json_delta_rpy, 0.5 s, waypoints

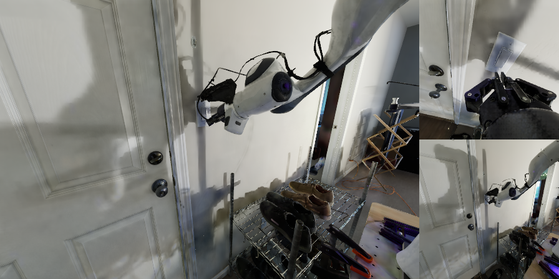R 633 208 399, 95 -5 -32, 6 -94 32, 12. Camera 142 553 476, 79 -55 -26, -57 -82 -4

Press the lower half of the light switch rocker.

{"arm": {"position": {"x": -79.5, "y": 1.7, "z": 4.3}, "rotation": {"roll": -0.1, "pitch": -0.8, "yaw": -1.2}, "grip": 0.89}}
